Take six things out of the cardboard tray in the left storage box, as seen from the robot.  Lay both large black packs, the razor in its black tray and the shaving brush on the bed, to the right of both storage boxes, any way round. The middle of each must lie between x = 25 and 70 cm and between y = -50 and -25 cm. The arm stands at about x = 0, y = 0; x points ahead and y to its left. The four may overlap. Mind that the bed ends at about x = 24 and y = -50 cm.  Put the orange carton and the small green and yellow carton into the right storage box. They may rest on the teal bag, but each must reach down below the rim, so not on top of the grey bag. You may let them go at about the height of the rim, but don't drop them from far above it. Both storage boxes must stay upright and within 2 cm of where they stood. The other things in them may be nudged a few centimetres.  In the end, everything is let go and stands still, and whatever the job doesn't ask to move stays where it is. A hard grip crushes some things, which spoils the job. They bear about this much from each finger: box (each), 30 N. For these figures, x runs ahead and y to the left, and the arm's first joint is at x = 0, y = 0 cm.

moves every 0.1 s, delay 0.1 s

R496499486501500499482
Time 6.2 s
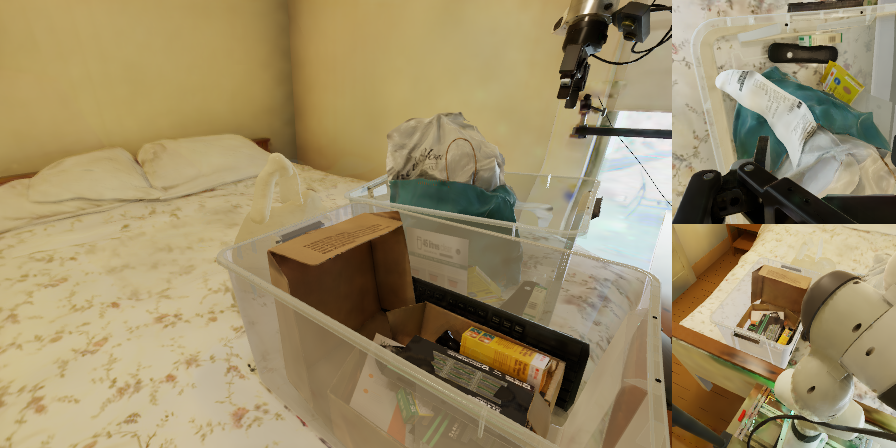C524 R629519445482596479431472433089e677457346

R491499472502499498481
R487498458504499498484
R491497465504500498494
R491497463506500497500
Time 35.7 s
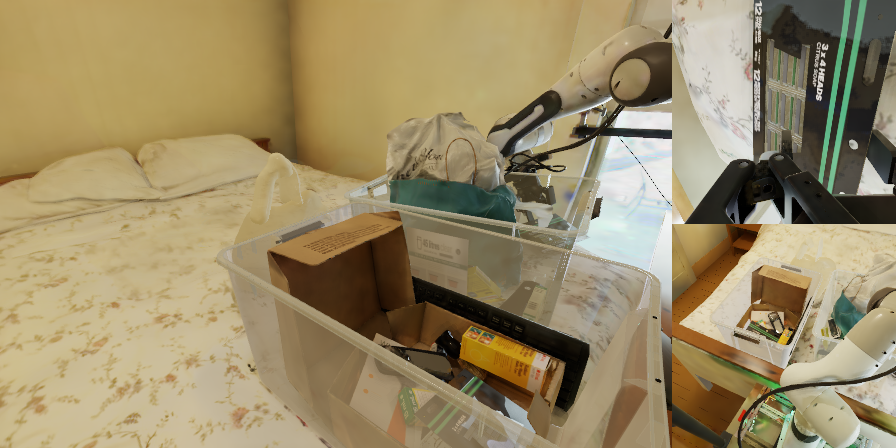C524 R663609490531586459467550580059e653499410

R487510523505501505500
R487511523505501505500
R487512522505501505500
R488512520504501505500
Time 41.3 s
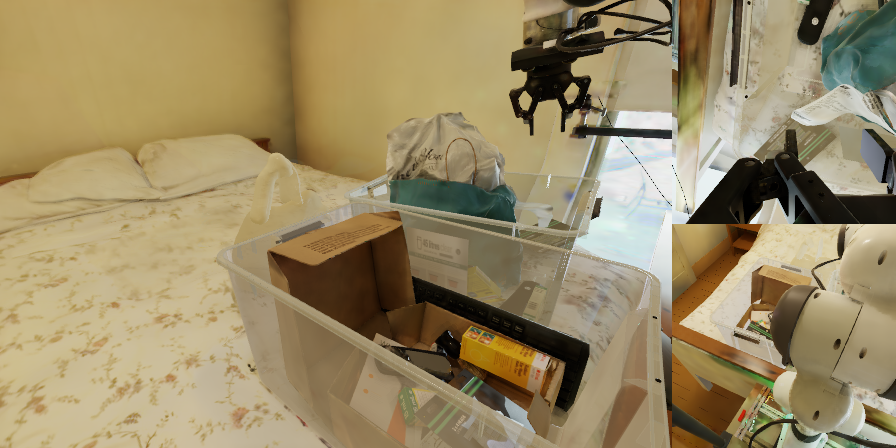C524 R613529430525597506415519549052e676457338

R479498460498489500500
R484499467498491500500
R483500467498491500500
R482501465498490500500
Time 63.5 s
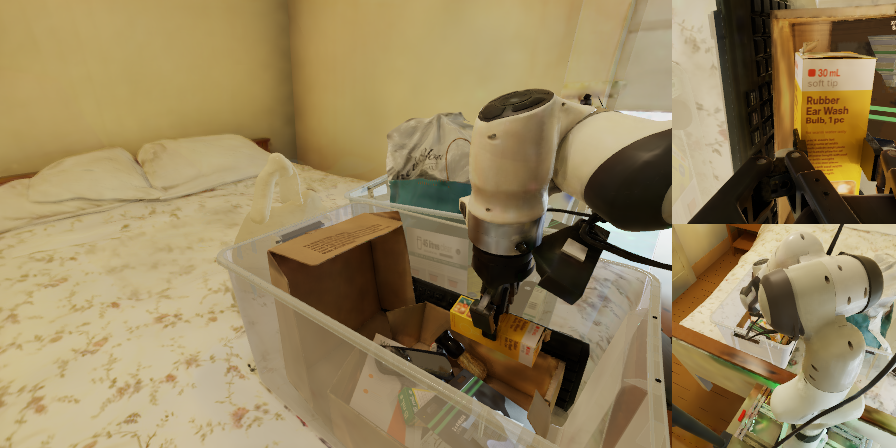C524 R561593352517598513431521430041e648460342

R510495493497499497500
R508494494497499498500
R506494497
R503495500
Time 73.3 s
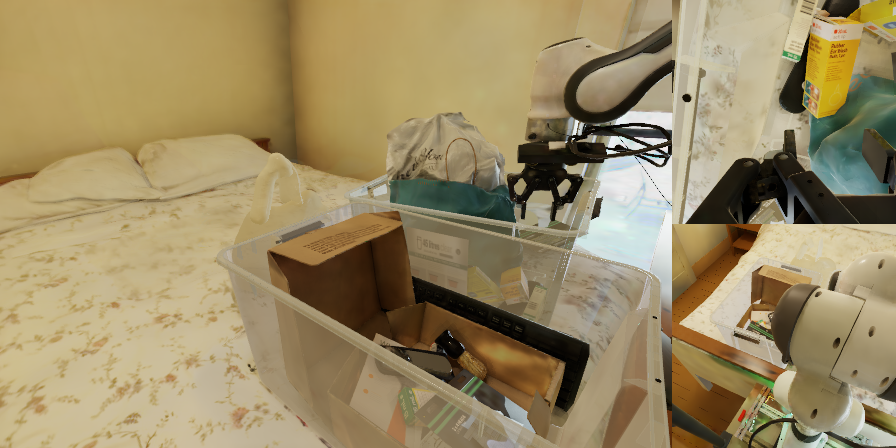C524 R611573420510600501409509540054e677457337

R472423487502481501500
R471432478500476500500
R470451471498473499500
R469466468496472499500
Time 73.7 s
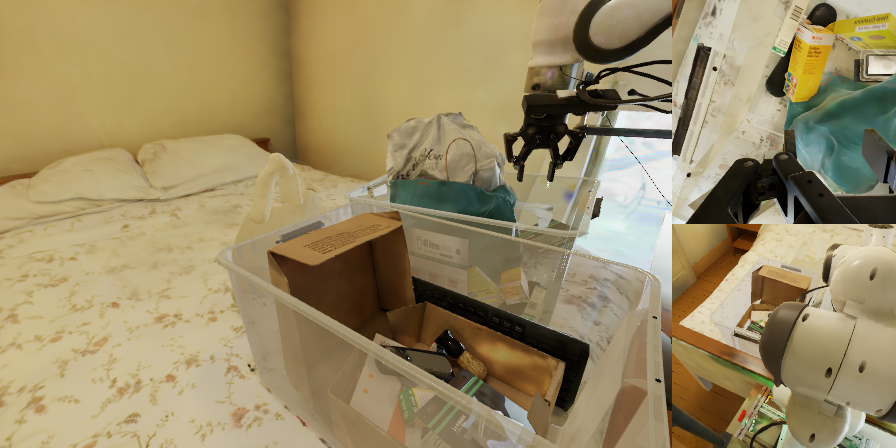C524 R604551417509599505403508525054e682457332

R468479466495472499500
R467487465494471500500
R465492464494471500500
R463496464494471501500
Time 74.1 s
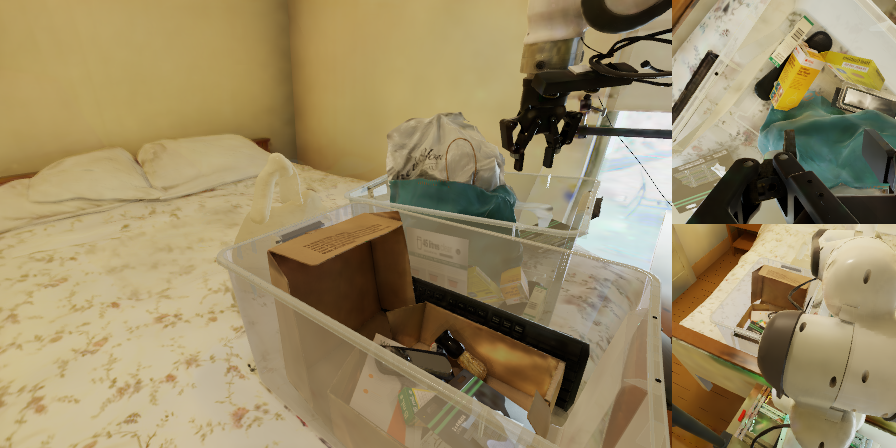C524 R596543408510599506401511497054e683458332

R462500464494470501500
R461503464494470502500
R461506464494470502500
R459508465494471503500
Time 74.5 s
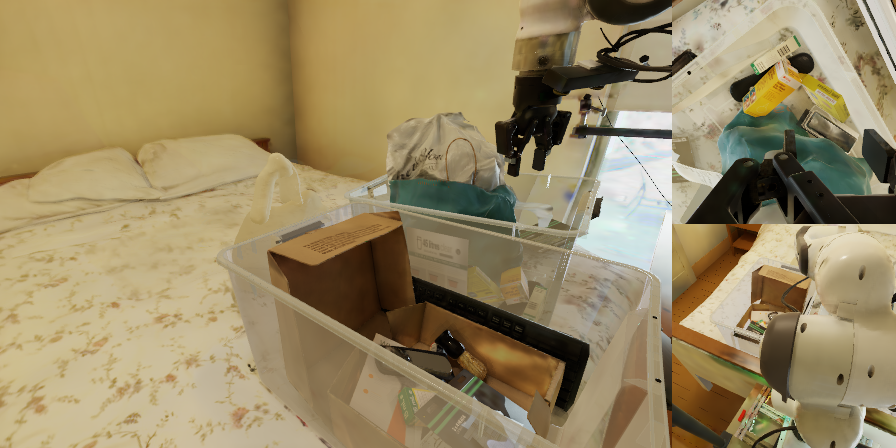C524 R586543398510599505406511469054e682457333

R458510466495471503519
R456512467496470504519
R454514467496470505517
R454516467496470505507
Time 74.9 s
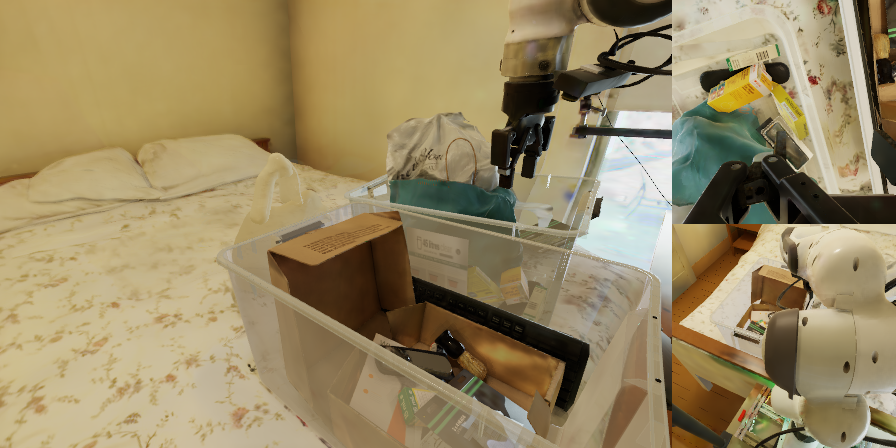C524 R577546388509599505419510443070e679457335

R454518467496471505500
R454519467497471506500
R464514476497479505500
R465516476497479505500
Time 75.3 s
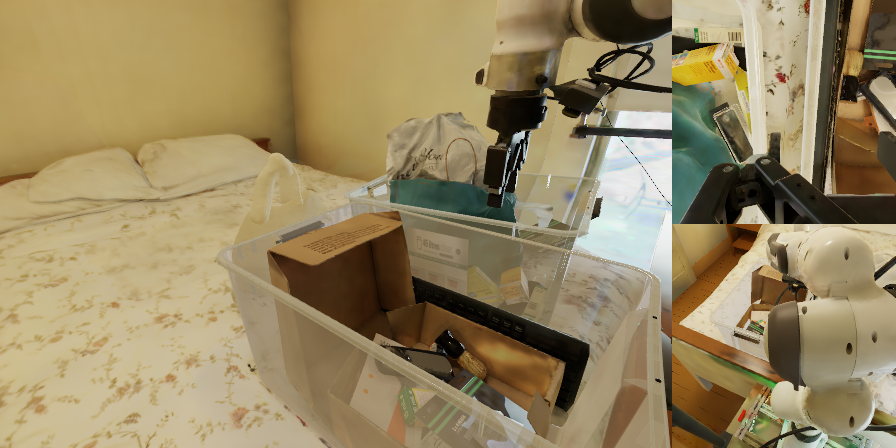C524 R567550379506600506438508422073e675457337

R464518475497477505500
R469515479497481505500
R468519476497481505500
R466523474497479505500
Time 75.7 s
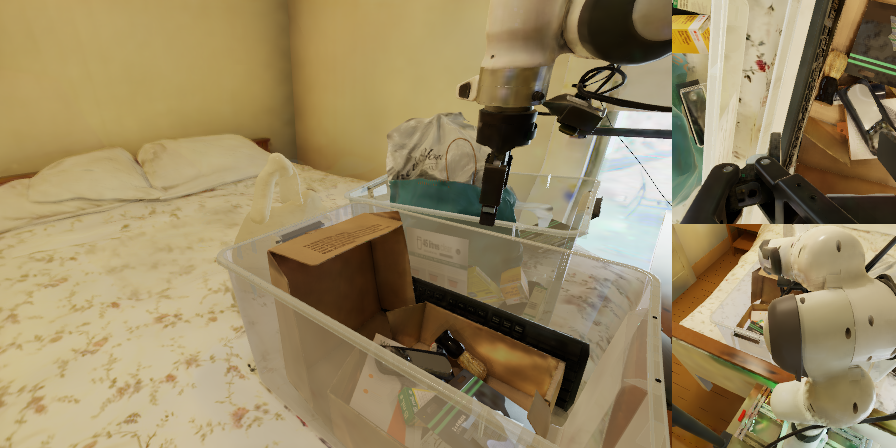C524 R560555373503600506454507412073e670456339

R469521477497481505500
R469527476497481505500
R469531476497480506500
R470531477498481506500
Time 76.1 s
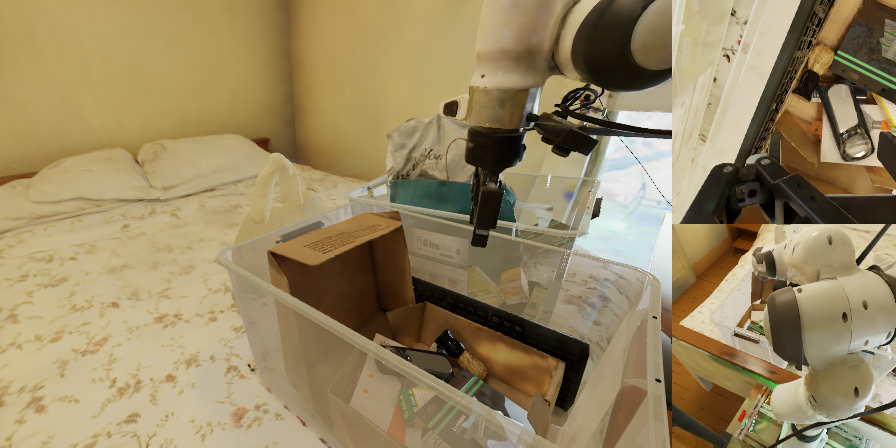C524 R554561367500600506471506405073e665457340

R472536477498482506500
R474540478498482507500
R476542480499482507500
R480536484499485507500
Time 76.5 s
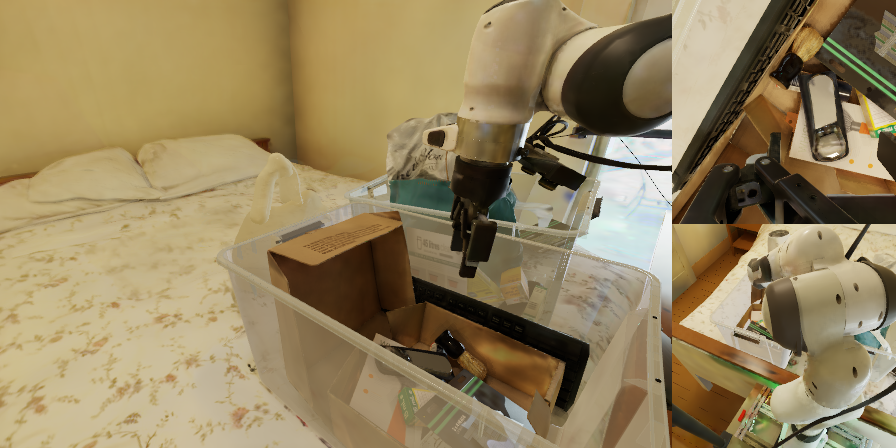C524 R547571361496600505488505401073e658458342

R483532488500488507500
R485527492500491507500
R486524494500493507500
R488521496500494507500
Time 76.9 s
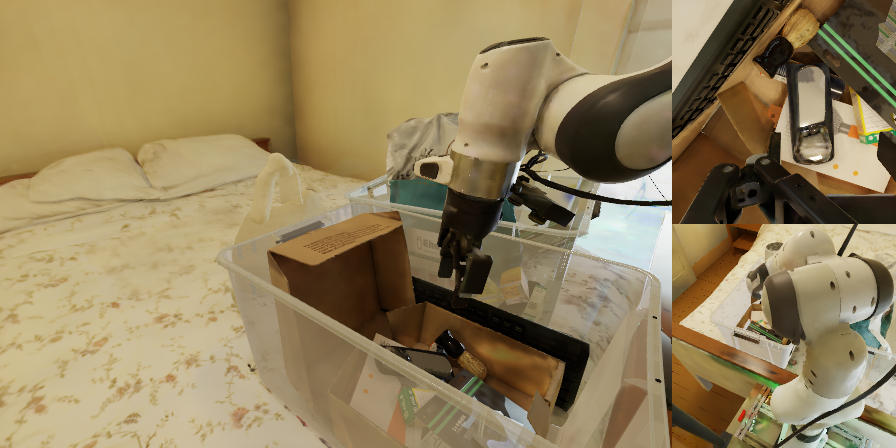C524 R543581358492600504497504400073e652459343

R490517496501494506500
R491514497501495506500
R492512497500495506500
R492510497500496506500
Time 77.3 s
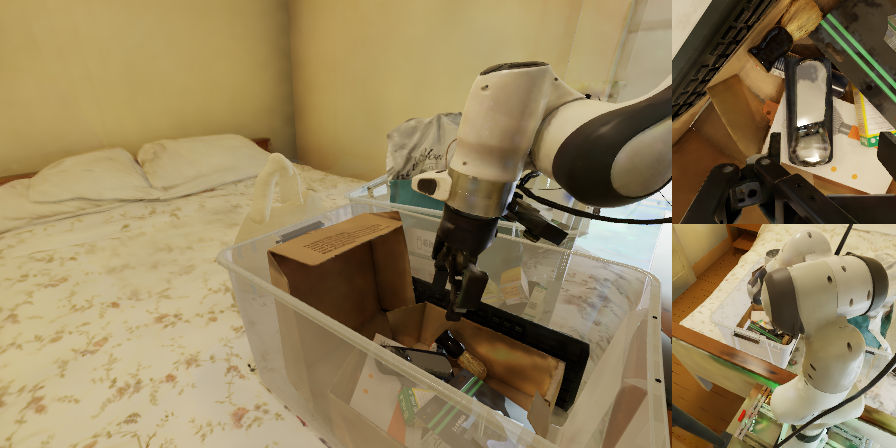C524 R541586357489599504500504400073e648460344

R493510497500496505500
R493510497500496505500
R493508497500496505500
R494505498500496504500
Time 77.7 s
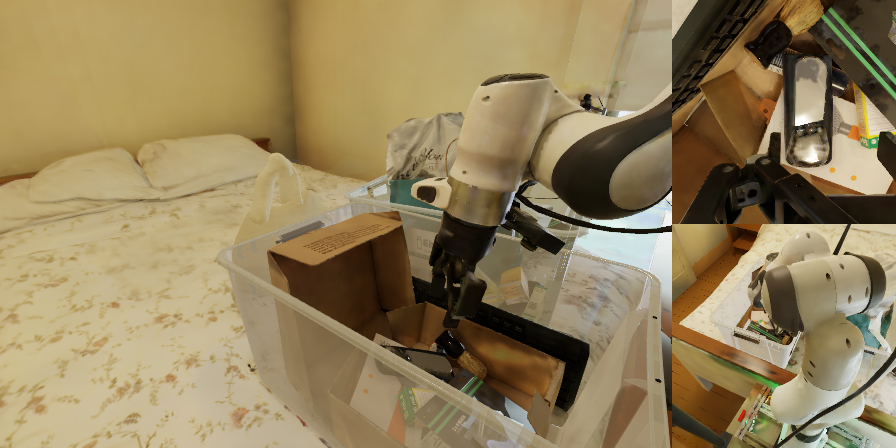C524 R540589356487599504502504400073e647460344

R495503498500497504500
R495501499500497504500
R495500499501497504500
R496500499501497504500
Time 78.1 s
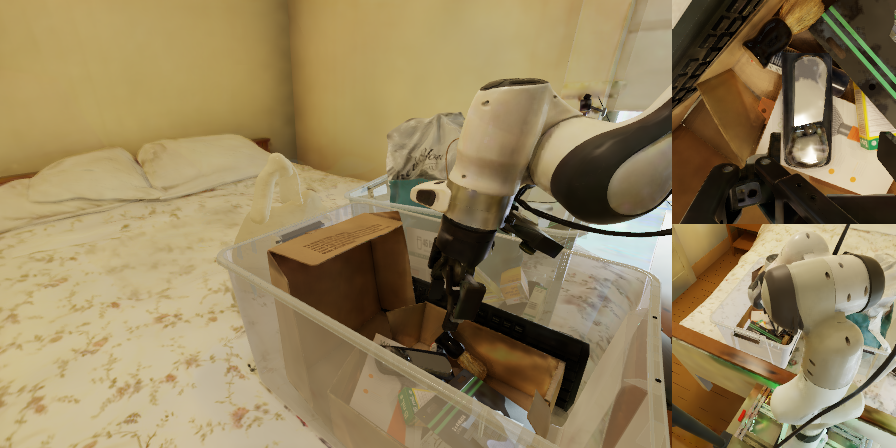C524 R539590356486599504503504400073e646461345

R497501499500498503500
hold
hold
hold
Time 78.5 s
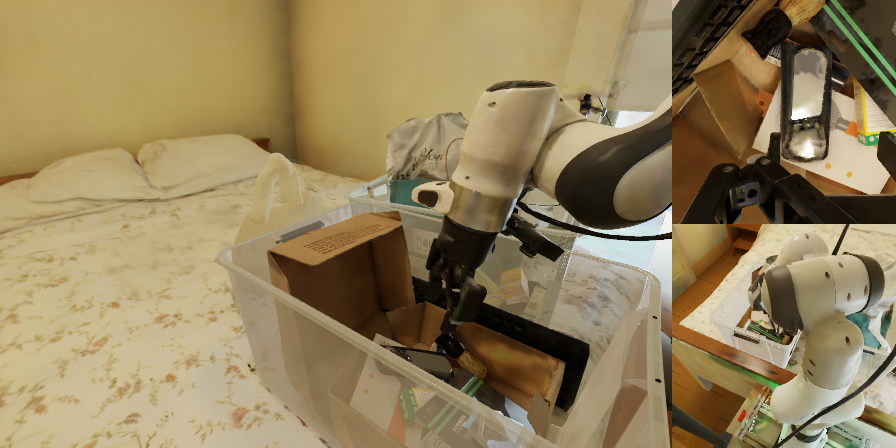C524 R538590356483599504505505400073e646461345

hold
hold
hold
hold
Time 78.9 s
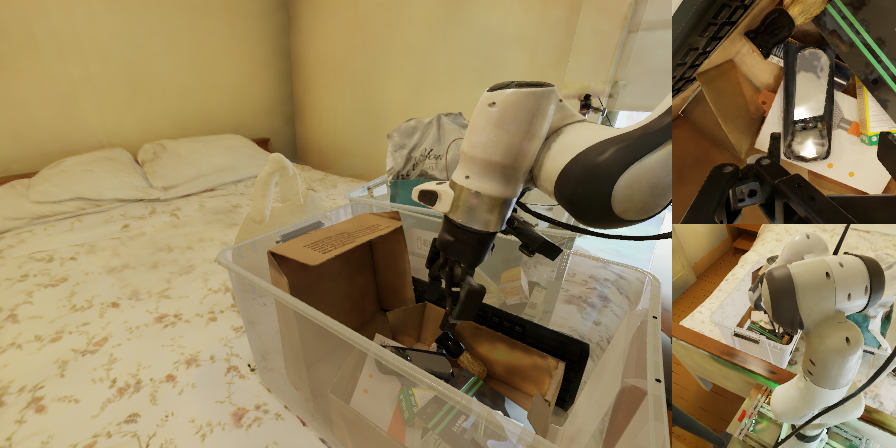C524 R538590356483598504505505400073e646461345

R497514499499501499500
R493529500499501497500
R489542500499501496500
R489536501500501497500
R483538503500501497500
